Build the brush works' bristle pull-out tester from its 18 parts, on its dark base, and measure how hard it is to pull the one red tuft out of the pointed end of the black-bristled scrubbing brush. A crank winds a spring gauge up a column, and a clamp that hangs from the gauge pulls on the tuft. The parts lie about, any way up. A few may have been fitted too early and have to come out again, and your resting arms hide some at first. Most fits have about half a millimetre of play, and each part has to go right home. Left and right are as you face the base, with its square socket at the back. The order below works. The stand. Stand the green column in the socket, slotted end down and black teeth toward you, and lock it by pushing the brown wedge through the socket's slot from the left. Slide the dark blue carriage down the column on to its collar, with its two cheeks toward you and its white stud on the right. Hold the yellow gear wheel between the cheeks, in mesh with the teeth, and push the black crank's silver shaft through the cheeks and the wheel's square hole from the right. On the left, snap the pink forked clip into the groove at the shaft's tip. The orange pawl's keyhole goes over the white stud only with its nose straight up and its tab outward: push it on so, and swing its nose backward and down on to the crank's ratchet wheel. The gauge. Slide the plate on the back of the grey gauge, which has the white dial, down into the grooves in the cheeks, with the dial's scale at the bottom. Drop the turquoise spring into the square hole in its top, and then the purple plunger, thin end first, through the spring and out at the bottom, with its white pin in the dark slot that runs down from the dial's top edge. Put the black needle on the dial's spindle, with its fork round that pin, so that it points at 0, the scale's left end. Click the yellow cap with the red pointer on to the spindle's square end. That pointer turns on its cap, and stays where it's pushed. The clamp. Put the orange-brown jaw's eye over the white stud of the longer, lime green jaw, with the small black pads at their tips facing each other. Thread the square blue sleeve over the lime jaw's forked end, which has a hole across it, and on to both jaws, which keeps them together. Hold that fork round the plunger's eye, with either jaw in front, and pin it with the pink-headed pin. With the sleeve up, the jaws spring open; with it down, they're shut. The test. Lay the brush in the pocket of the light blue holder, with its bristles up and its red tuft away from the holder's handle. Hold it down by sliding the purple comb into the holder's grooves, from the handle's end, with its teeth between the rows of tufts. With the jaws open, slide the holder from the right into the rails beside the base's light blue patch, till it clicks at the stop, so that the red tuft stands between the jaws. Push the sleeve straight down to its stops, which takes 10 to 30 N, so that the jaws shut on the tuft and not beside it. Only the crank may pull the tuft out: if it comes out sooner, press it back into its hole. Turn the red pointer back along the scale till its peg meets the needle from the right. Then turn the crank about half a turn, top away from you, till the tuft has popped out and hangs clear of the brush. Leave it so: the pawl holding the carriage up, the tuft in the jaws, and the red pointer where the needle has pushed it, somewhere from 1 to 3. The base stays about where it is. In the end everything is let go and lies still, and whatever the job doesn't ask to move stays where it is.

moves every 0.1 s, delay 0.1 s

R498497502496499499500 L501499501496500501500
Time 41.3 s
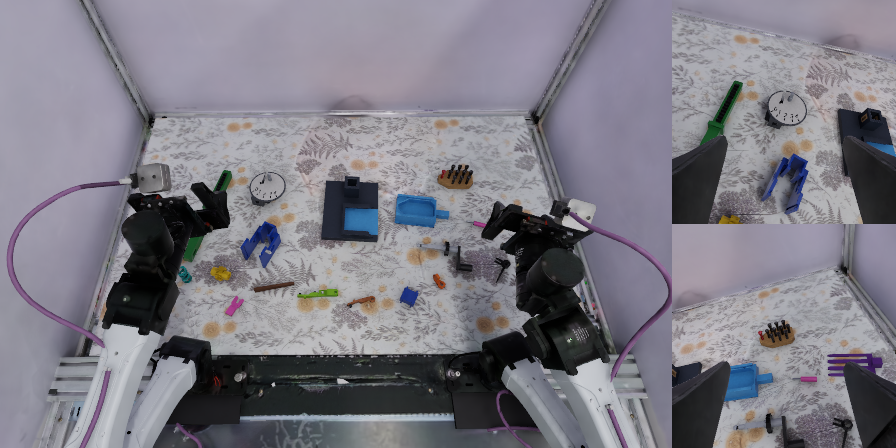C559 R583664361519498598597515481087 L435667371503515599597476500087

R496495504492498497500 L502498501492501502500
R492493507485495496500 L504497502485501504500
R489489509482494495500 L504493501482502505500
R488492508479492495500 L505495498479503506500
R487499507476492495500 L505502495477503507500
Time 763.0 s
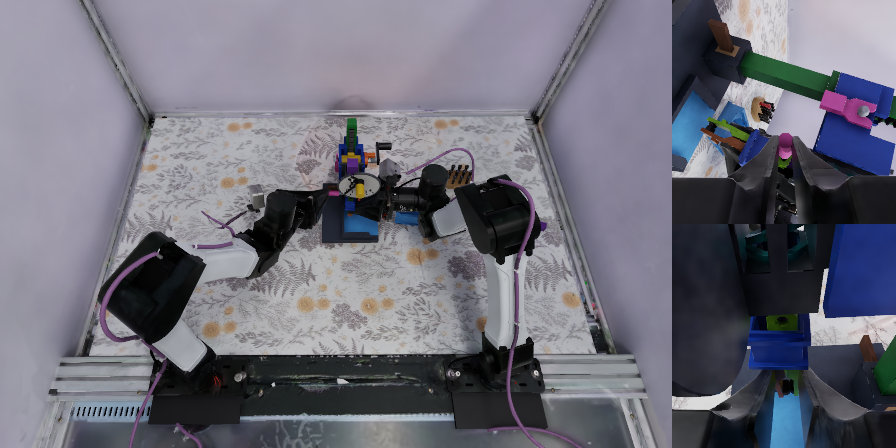C559 R507716394400500503503497600018 L492706397532535588504407536011

L502502500
L503503500
L503503499
L503501499
L502501499
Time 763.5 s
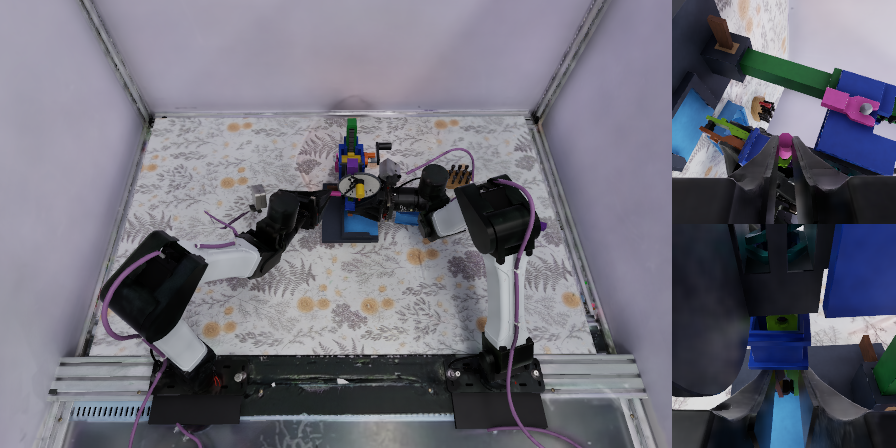C559 R507716394400500503503497600018 L493706397532535588504407536011

L502501500
L503501500
L504501500
L504501500
L504501500
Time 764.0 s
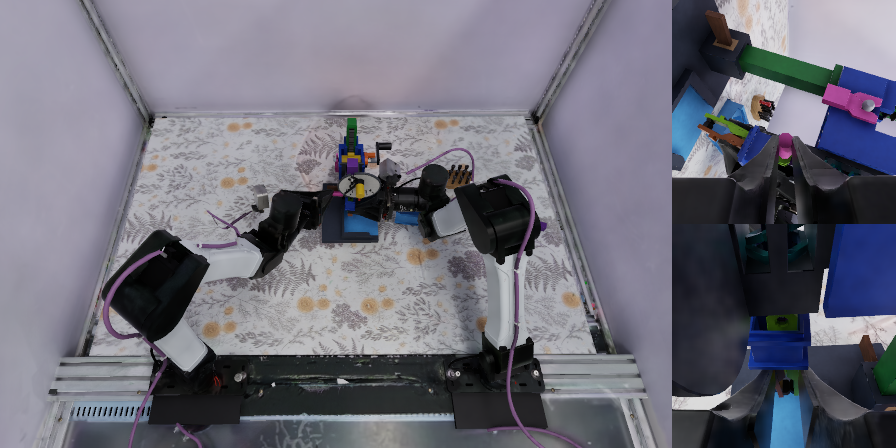C559 R507716394400500503503497600018 L494706397532535588504407536011

L505501500
L504501500
L504501500
L503501500
L502501500
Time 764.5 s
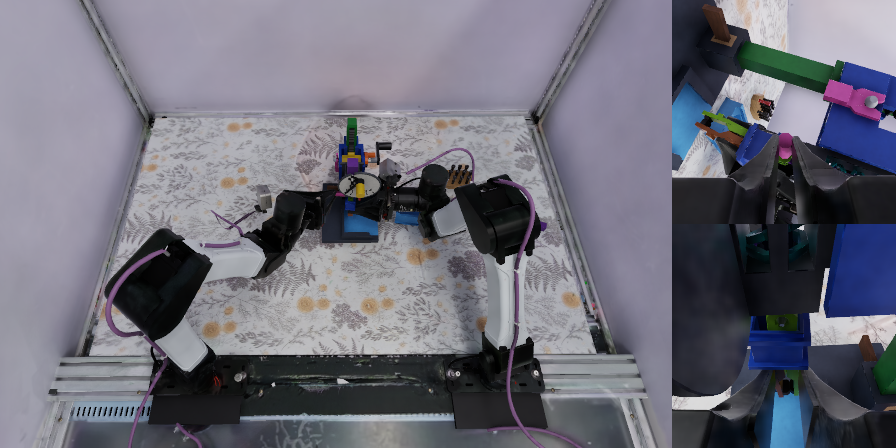C559 R507716394400500504504497600018 L496706397532535588504407535011

hold
hold
hold
hold
hold
hold
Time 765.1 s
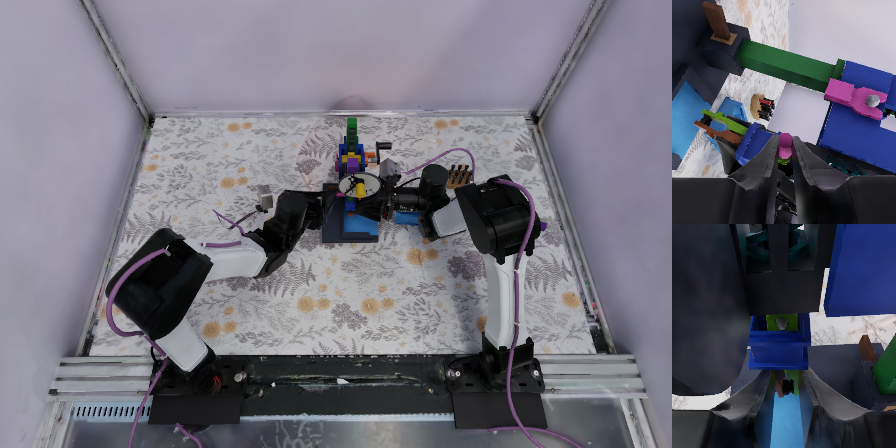C559 R507716394400500504504497600018 L496706397532535588504407536011

R500500500500500500526
R501499501500501500526
R501499501499501500521
hold
R506500500
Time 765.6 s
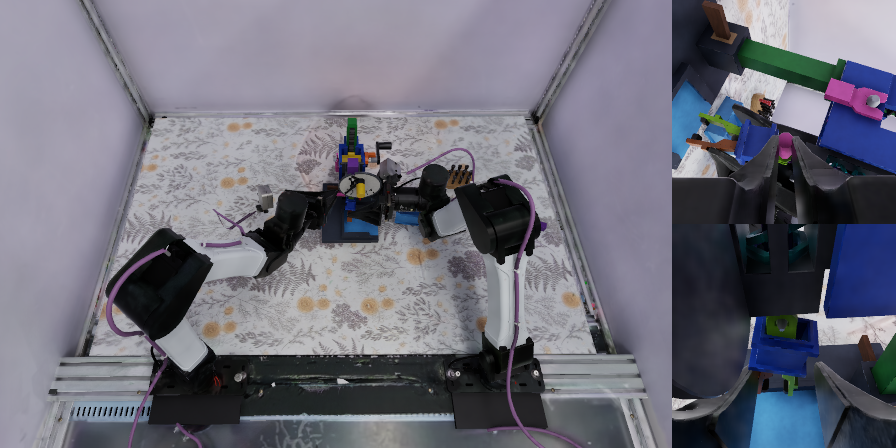C559 R507715394400499504504497600043 L496706397532536588504407536011

R511500500500502500500
R519498500500508500500
R526497499499514500500
R534494497499519500500
R534489501500521500500
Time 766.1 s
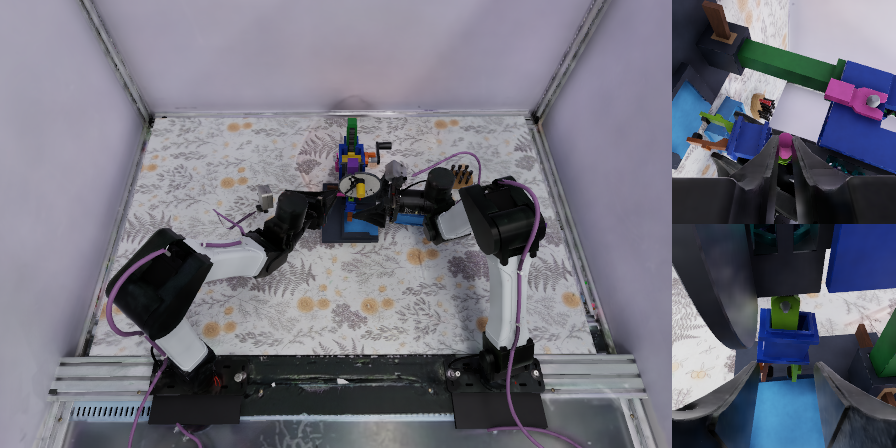C559 R511715393400500509509498600043 L496706397532536588504407536011

R530489504500519501500
R532484505500521501500
R535482503499523501500
R529487502498519500500
R519492504498513500500
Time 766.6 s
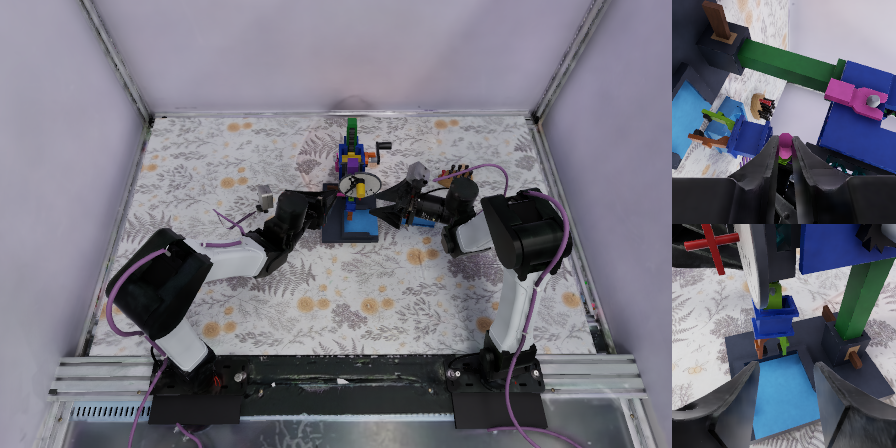C559 R521708393405498530530495595043 L496706397532536588504407536011

R510504504496508500500
R507515501493506499500
R506515500493505499500
R506515499493504499500
R505513499494503499500
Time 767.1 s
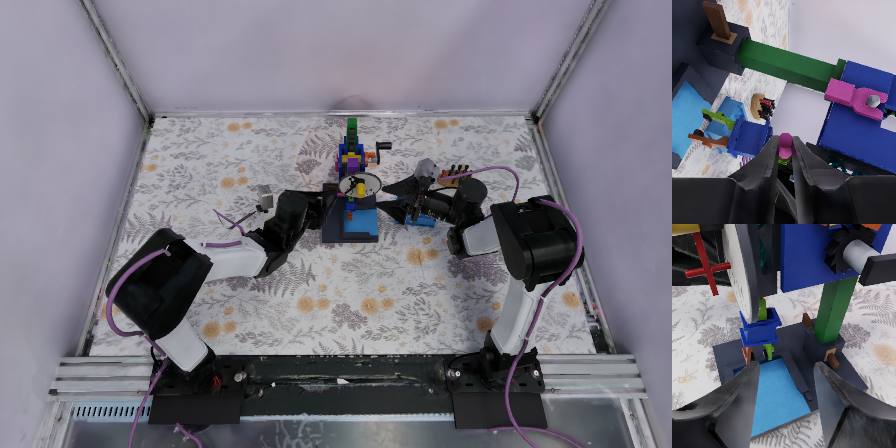C559 R524705394407497537537493593043 L496706397532536588504407536011

R504509500496502499500
R502506500
R501503500
hold
hold
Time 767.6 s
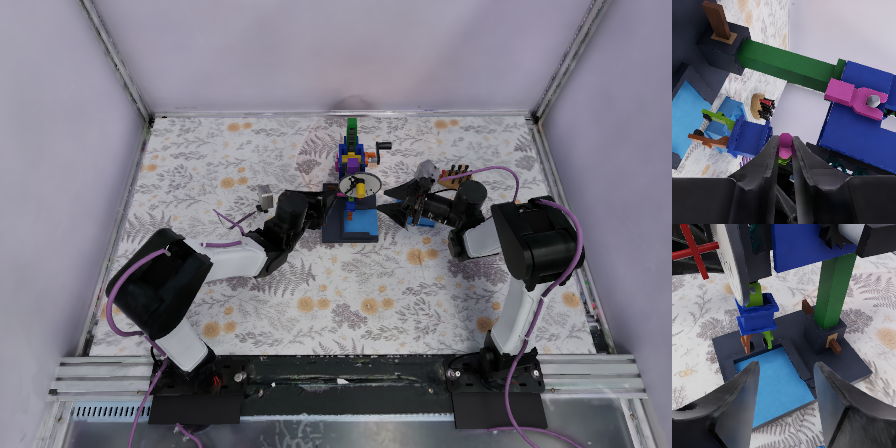C559 R525707394408499539539497592043 L496706397532536588504407536011

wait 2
L501500499
L501500500
L502500500
L502500500
L503501500
L504501500
L504500500
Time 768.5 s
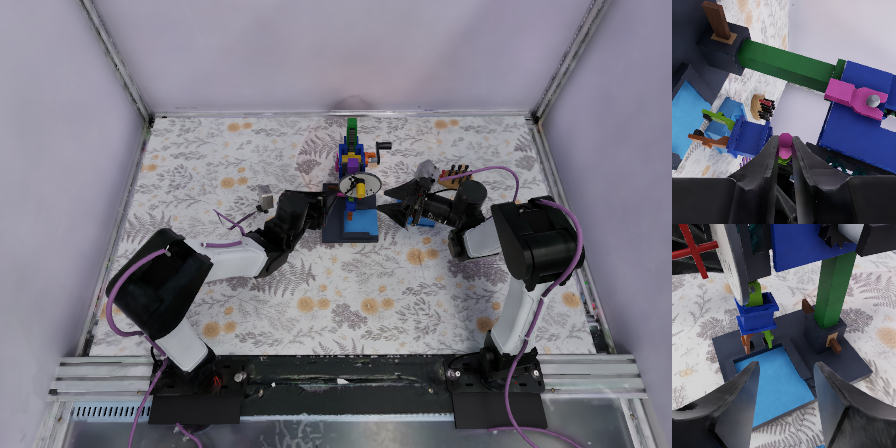C559 R525707394408500539539498592043 L496706397531536588504407536011

L505501500
L505501500
L506501500
L506501500
L506501500
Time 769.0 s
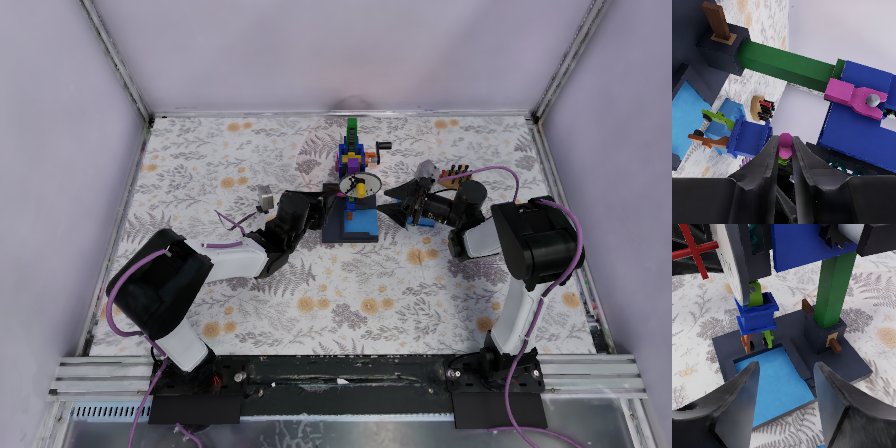C559 R525708394408500539539498592043 L496706397530535588504407536011

L506501500
L506501500
L505501500
L500500500500500500491
hold
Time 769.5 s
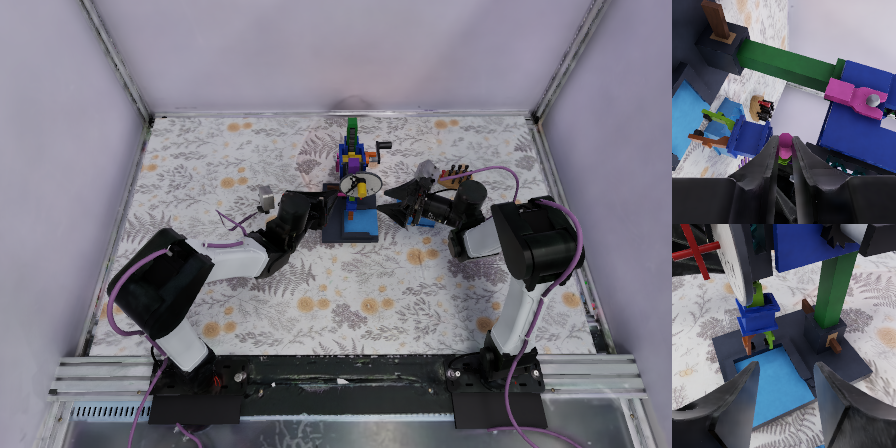C559 R525708394408500539539498592043 L497706397530535589504407536011

L499500499
hold
L498499498
L498499497
L497499497
L496498496
L496498495
L495498495
L494498494
L494498494
L494498494500500500515
L494497494500500500515
L495497494500500500513
L495496495
L494497499
L493500503
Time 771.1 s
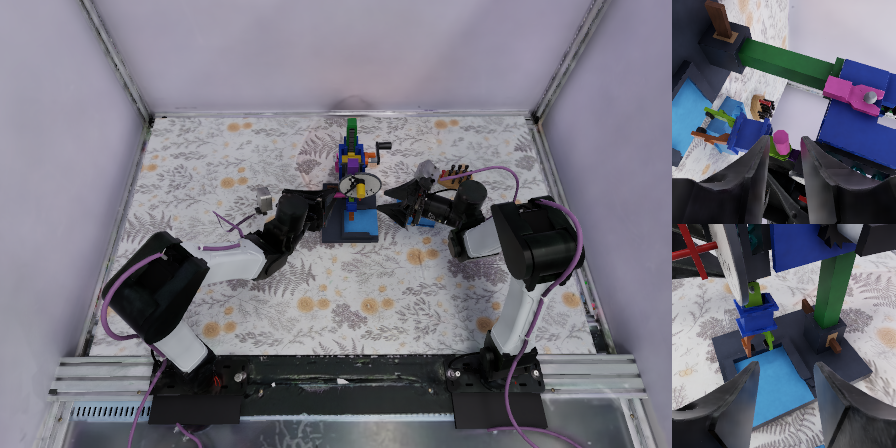C559 R525708394408500539539497592043 L496706395530536588504407536024

L492503506
L492503507
L490503508
L491503508
L493502507
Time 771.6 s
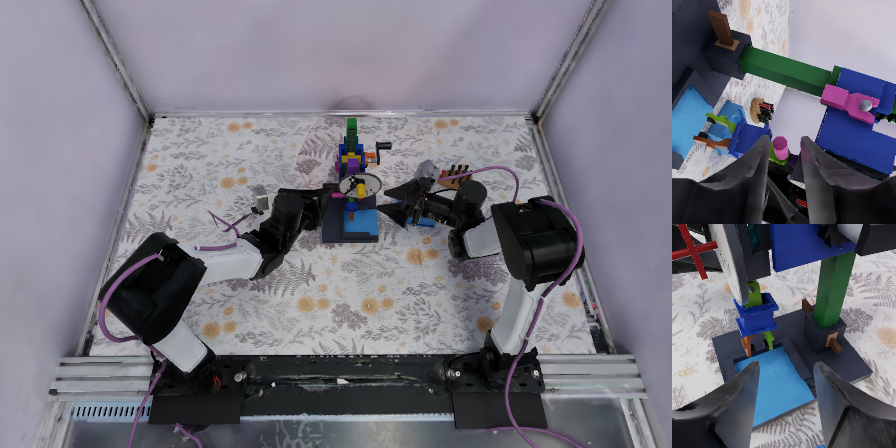C559 R525708394408500539539498592043 L493706396529536588503407537024

L497501505
L499500504
L500500503
L500500503
L499500504
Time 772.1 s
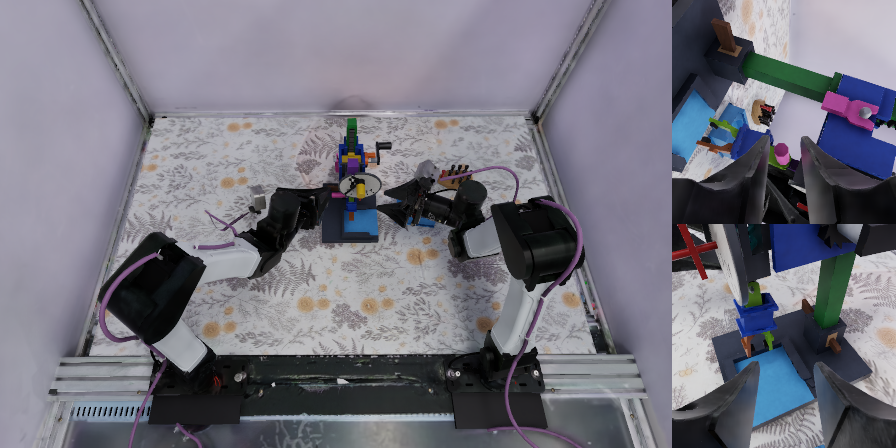C559 R525708394408500539539497592043 L492706397530537588504407537024

L499500504502501500482
L499501503501501500482
L501503501500501500488
L501505500
L501505500
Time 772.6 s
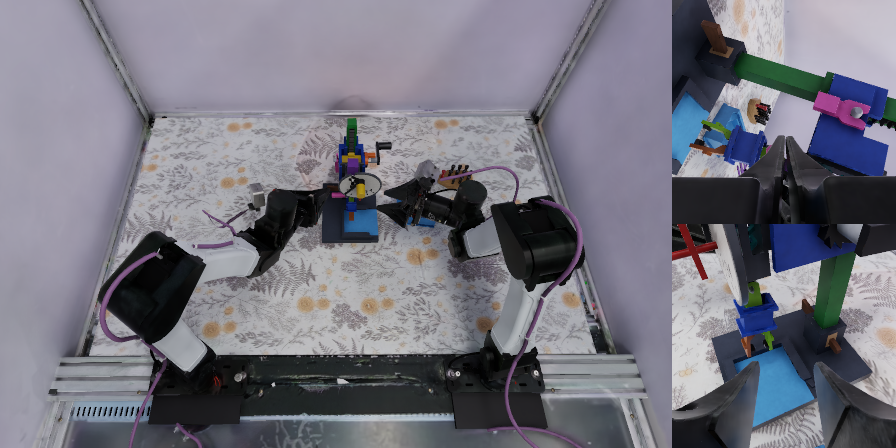C559 R525707394408499539539497592043 L492705398531534589504406535003

L500504500
hold
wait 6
L500502502
L500505504
L500505504
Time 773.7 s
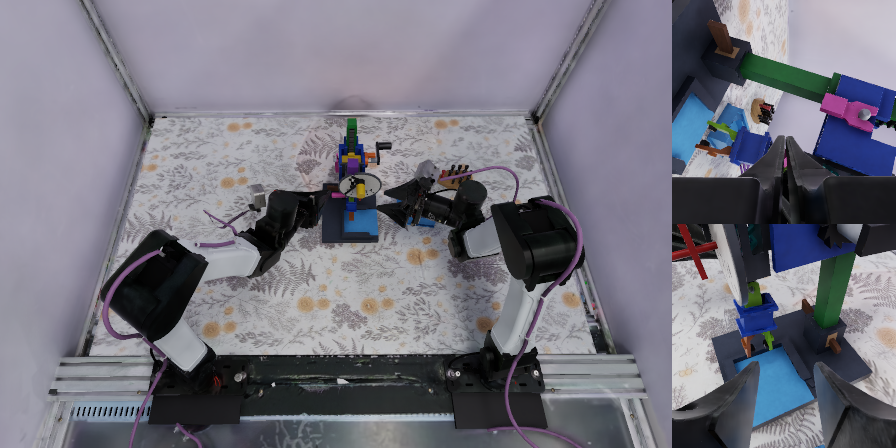C559 R525707394408499539539497592043 L492707398531536588504407536003

L500502504
L501497502
L502495502
L503496501
L504496501
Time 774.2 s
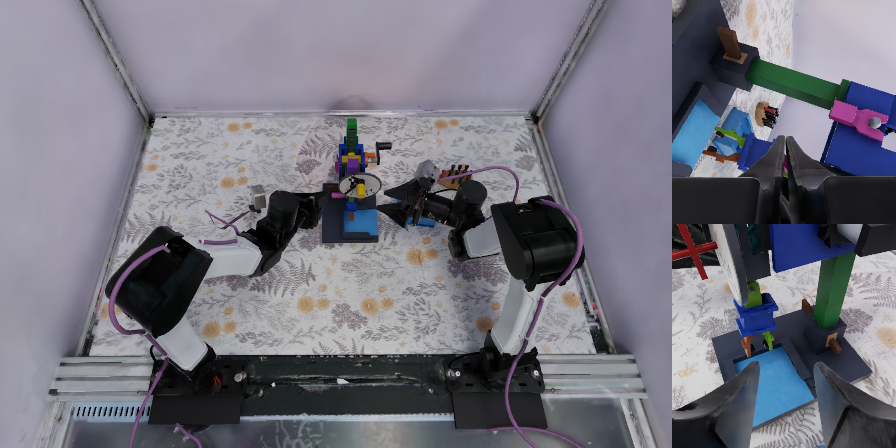C559 R525707394408499539539497592043 L492709398531536588505407537003

L505496501
L506496501
L507496501
L507495501
L508494501
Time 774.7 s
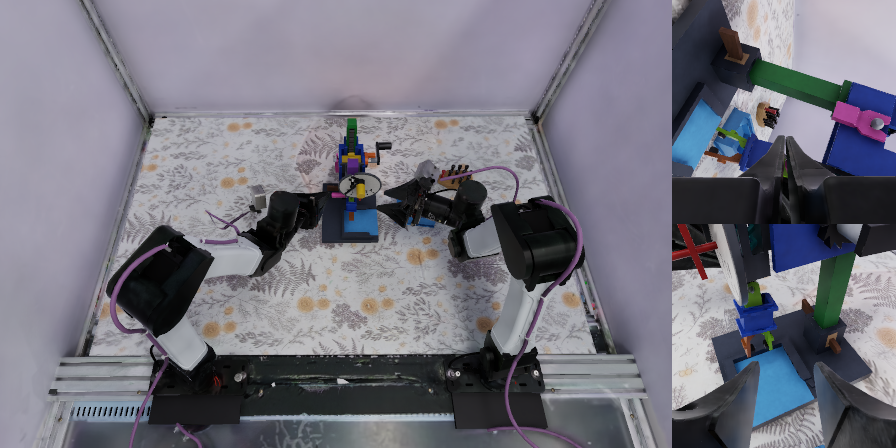C559 R525707394408499539539497592043 L492710399531537588505407537003

L508493501
L508492502
L508492502
L509491502
L509491502
L508490502
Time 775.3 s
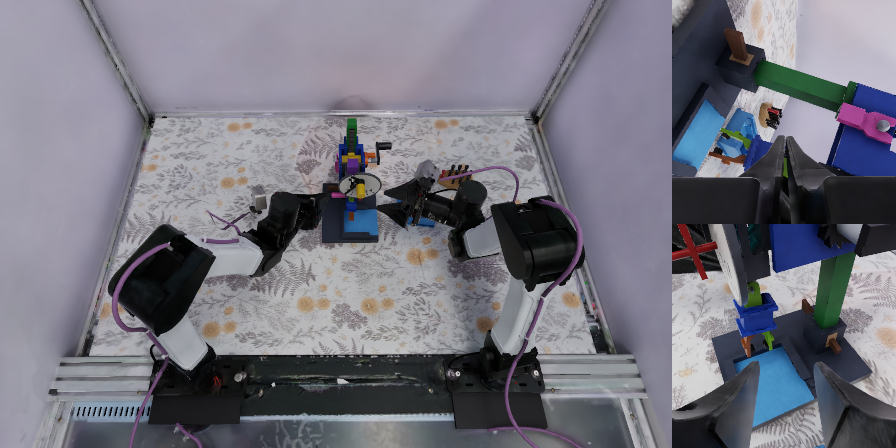C559 R525707394408499539539497592043 L492710398531538587505408538003

L508490503503499499500
L507489503503499499500
L507489503503499498500
L506489503502499498500
L503492503
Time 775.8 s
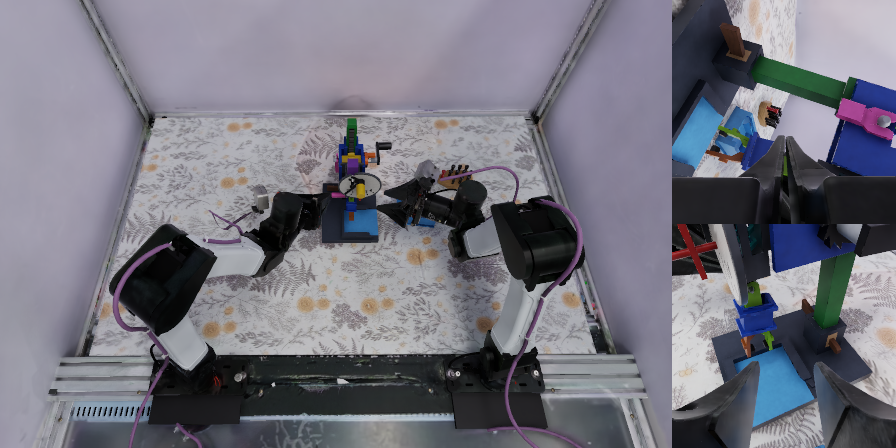C559 R525707394408499539539497592043 L493710398530537588505407537003

L502496502
hold
hold
hold
hold
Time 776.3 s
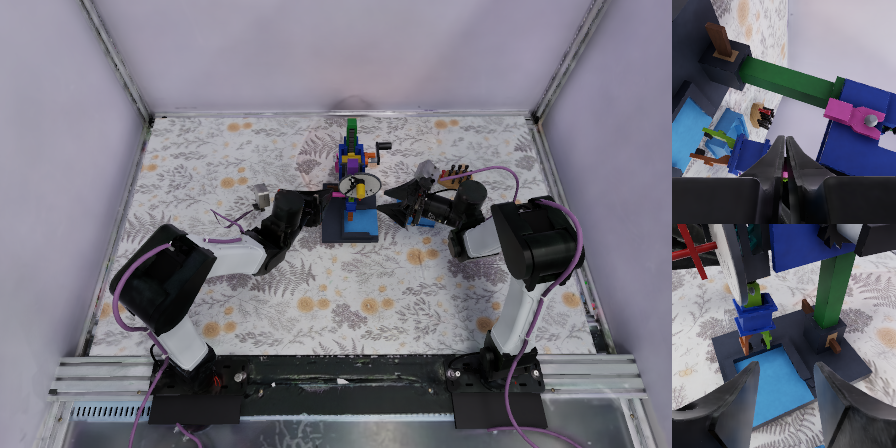C559 R525707394408499539539497592043 L494708399530535589504407535003

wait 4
L501501499
L502501499
L502501499
L503501499
L502502499
L503501499
L502500499
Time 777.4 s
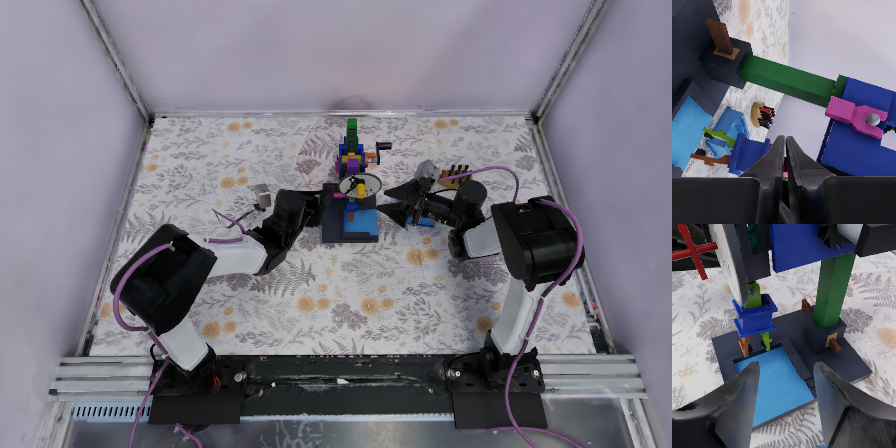C559 R525707394408499539539497592043 L494708399530535589504407536003

L502500499
L502500499
L502500499
L502500499
L502500499
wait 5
R508493505497501500524 L496500501
R516487510495502501524 L491500501500499501500
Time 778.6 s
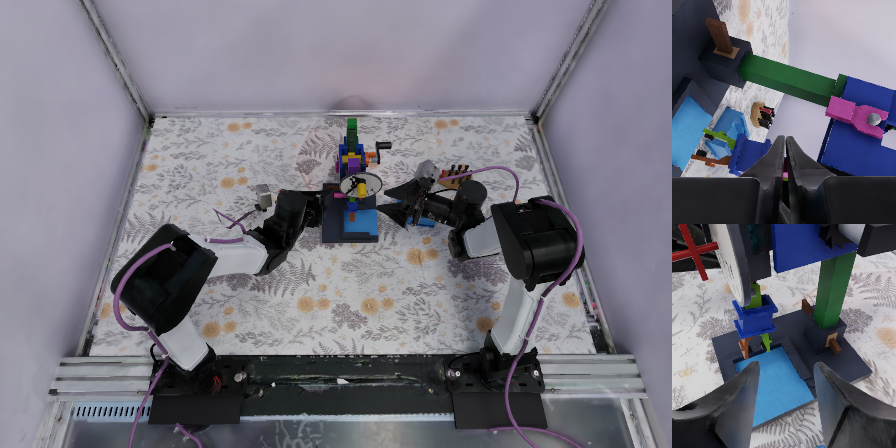C559 R525707394408499540540497592046 L495708399530535589504407536003

R524483520487504502517 L485500500
R526481526481505503500 L480500498
R522484526475506505500 L470500493
R519491524471506506500 L460500488
R517499519468507506500 L464497491
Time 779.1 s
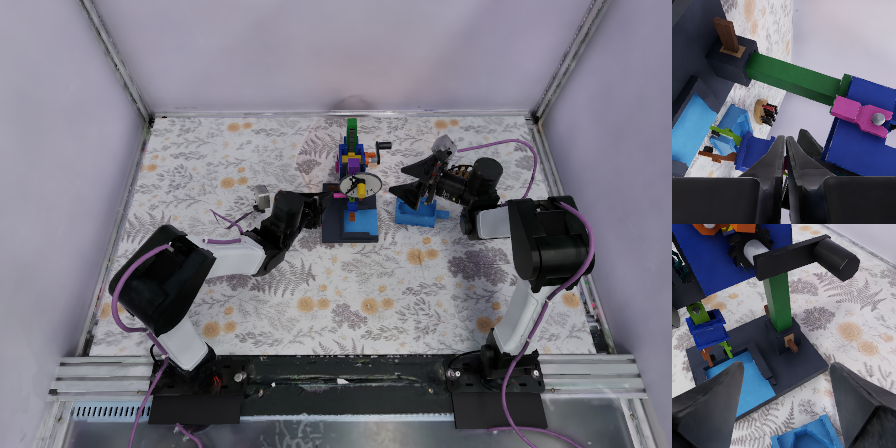C559 R534701406412502547547508588067 L493709398531537588504407538003

R517501519467508507500 L475494495503498501500
R517503518466509507500 L487496498503499501500
R517506519466509507500 L488499498
R517510518465510508500 L488499498
R518514517464511508500 L488499499502498501500
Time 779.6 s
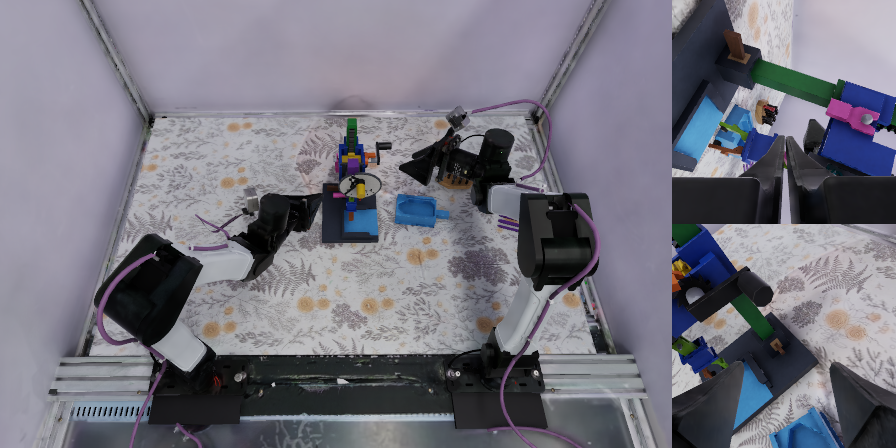C559 R541696417415510552552535578067 L488708396531537588504407538003

R519515515464512508500 L489497500502498501500
R519513514465513508500 L492494502502498500500
R518511513466513508500 L496493502
R518511512467513508500 L498497501
R518512510467513508500
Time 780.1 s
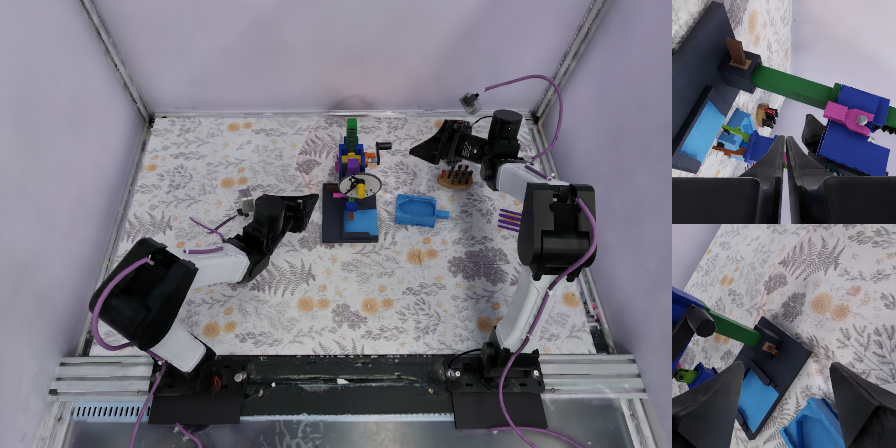C559 R548697426422522558558561554067 L485708396530536589504407536003

R518512509467513508500 L499502501
R519512506467514508500 L499502500
R518512505468514508500 L499502500
R518512503468514508500 L499502500
R518512502468514508500 L499502500
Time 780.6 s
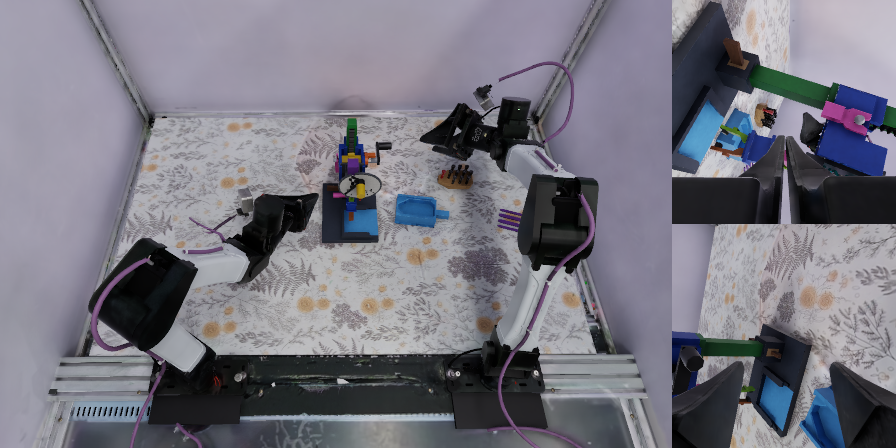C559 R556698433429535561558577525067 L485707396530535589504407536003

R518513501468515508500 L499502500
R518513499468515508500 L499502500
R518513497468515508500 L499502500
R518513496469515508500 L499502500
R518513494469515508500
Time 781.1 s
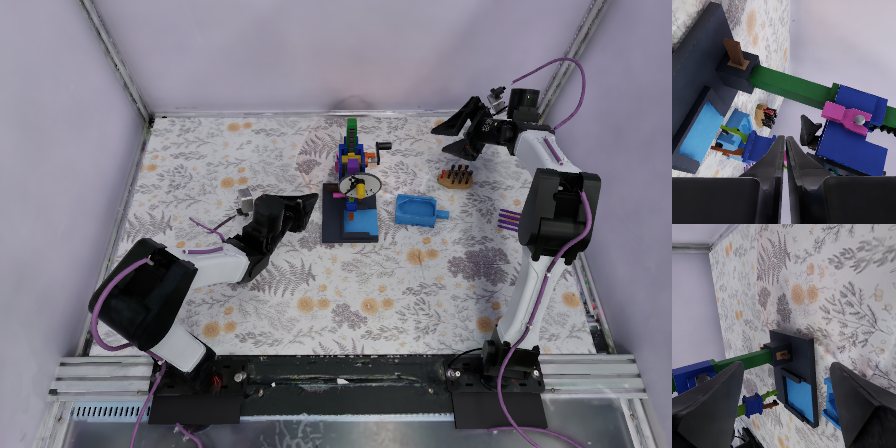C559 R563700437435548560554584491067 L485707396530535589504407536003

R517513492469516508500
R517513491469516507500
R516513490469516507500
R516513489469516507500
R516514487469516508500
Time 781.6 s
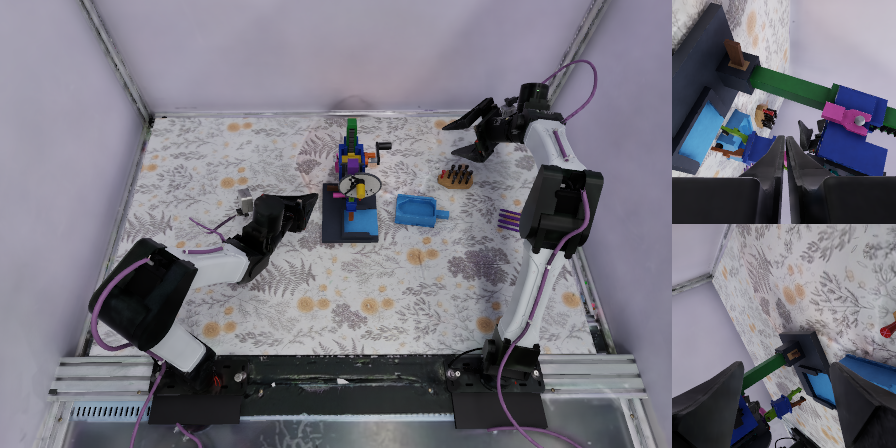C559 R571703438442560555544580459067 L485707396529535589504407536003

R516515485469517508500
R516515484469517507500
R515514483469517507500
R515514483469517507500
R514515481469517507500
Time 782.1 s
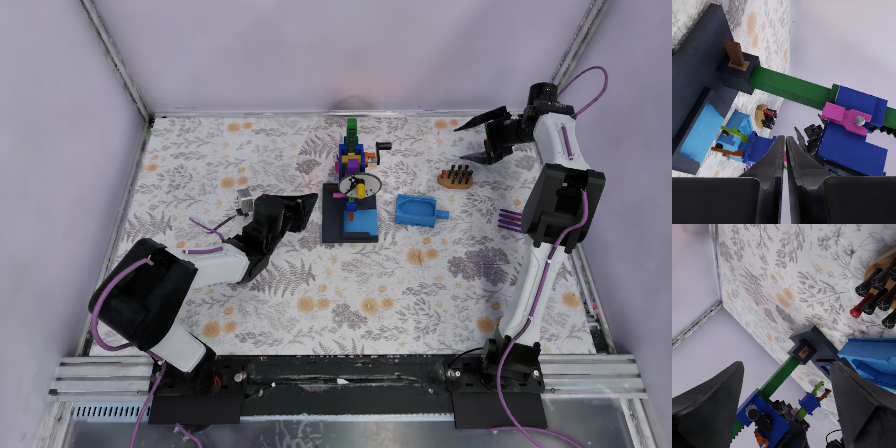C559 R578707437447571547529567432067 L485707396529535589504407536003

R513516480468517507500
R512517478468517506500
R511517478468518506500
R510518476468518506500
R509519477469518506500
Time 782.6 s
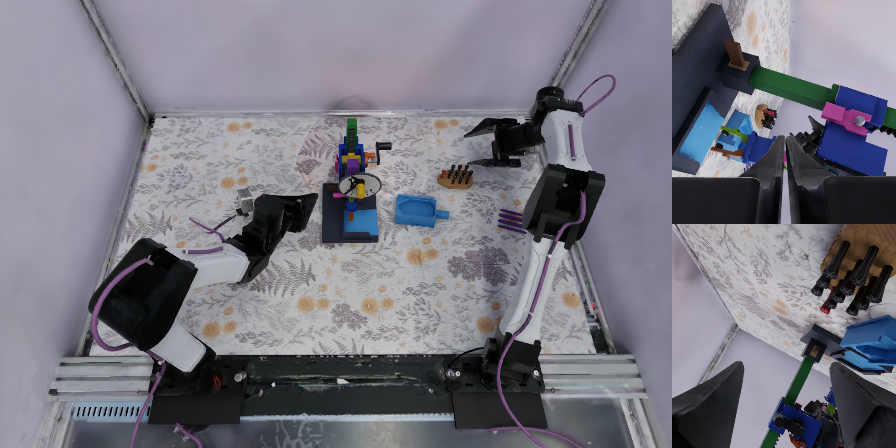C559 R584711434451579535511546412067 L485707396529535589504407536003

R506515480475514505500
R503515482478512504500
R500514484481510503500
R499513486483509502500
R497513488485508502500
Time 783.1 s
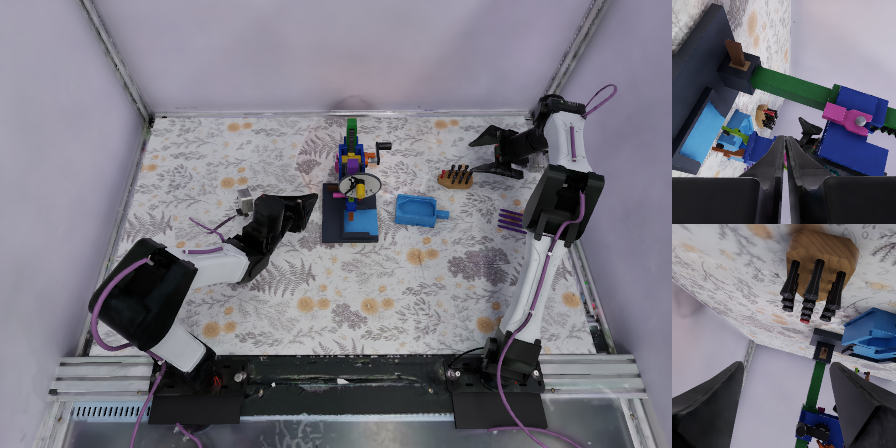C559 R587717431453584526497528404067 L485708396529536589504407536003

R495513490488506502500
R494513491489505502500
R492514491490504502500
R492515490490503502500
R493514489491503502500
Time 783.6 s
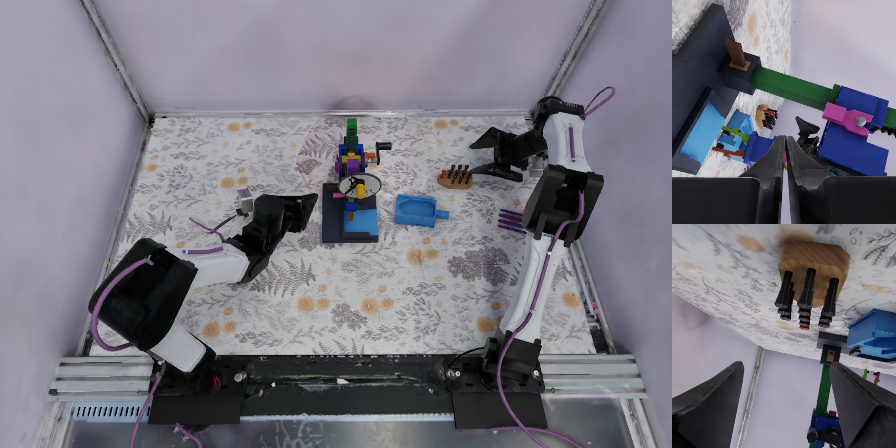C559 R588718431454585525491523403067 L485708396529536589504407536003

R493513489491502501500
R493511489492502501500
R493508490493501501500
R493507490493501501500
R494505491494500501500
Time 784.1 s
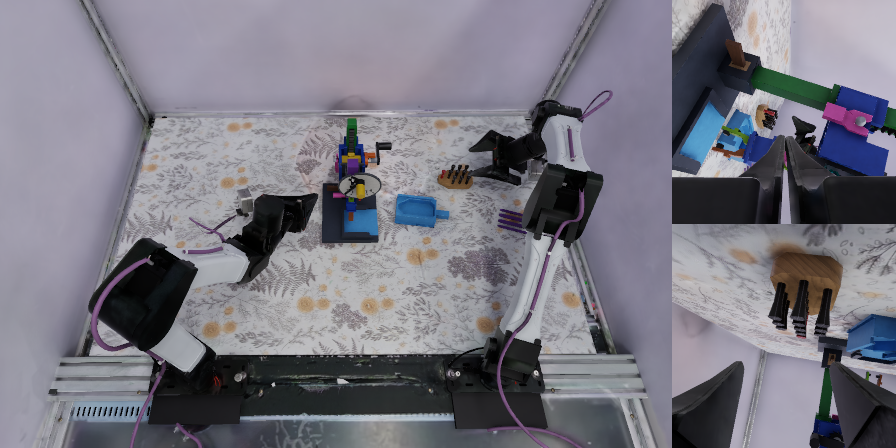C559 R588721431454586523489520403067 L485708396529536589504407536003

R495502493495500501500
R496501494496500501500
R498501495497500501500
R500500497
hold
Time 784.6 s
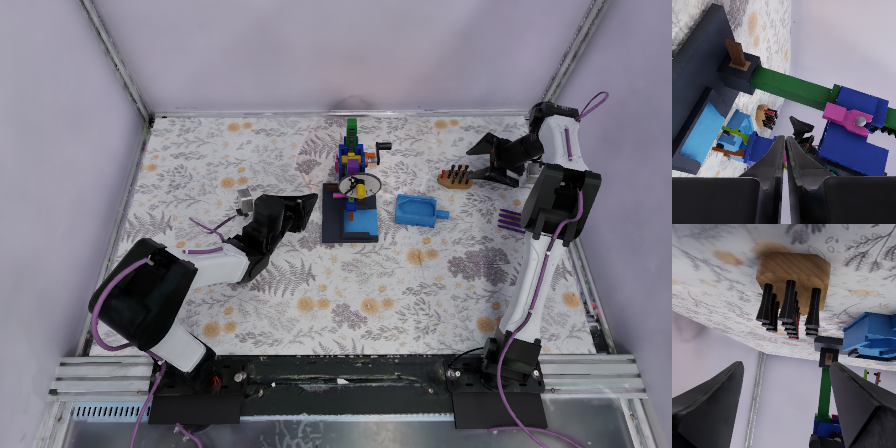C559 R586722429454586520489517402067 L485708396529536589504407536003

hold
hold
hold
hold
hold
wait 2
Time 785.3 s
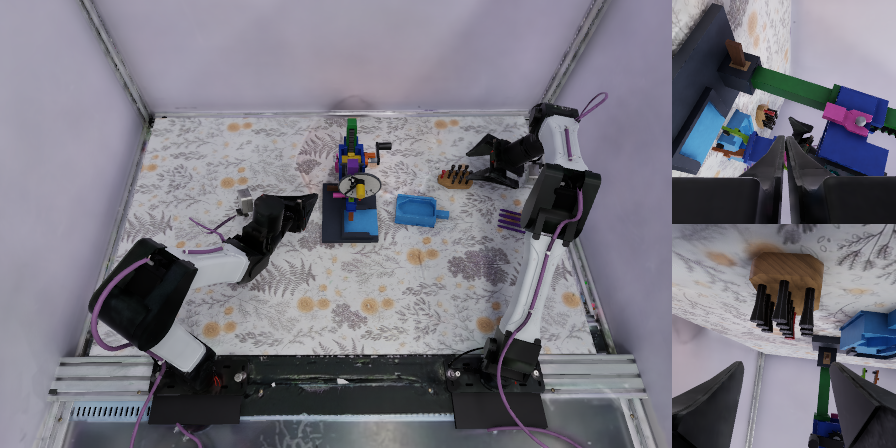C559 R586722428453586518489515402067 L485708396529536589504407536003

R501498502
R500498502
R500498501
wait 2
R496507502
R492513503500498500500
R489518503
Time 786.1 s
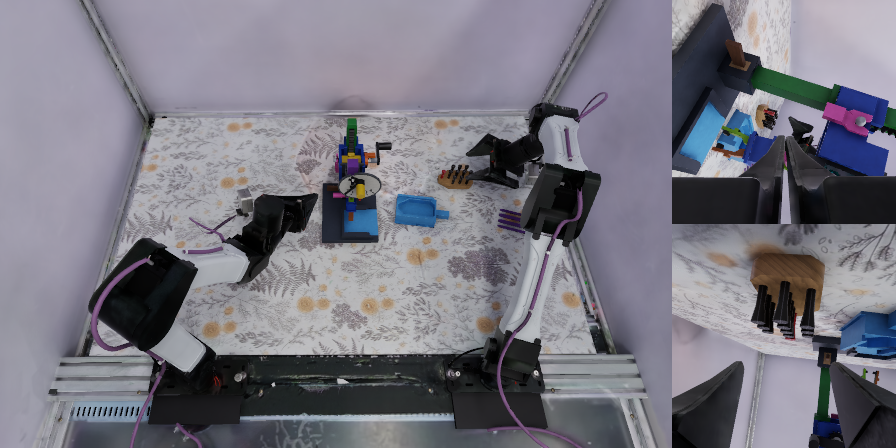C559 R586722429453586519489515402067 L485708396529536589504407536003

R488518502499497501500
R489519502
R490518501
R492516502
R492515501
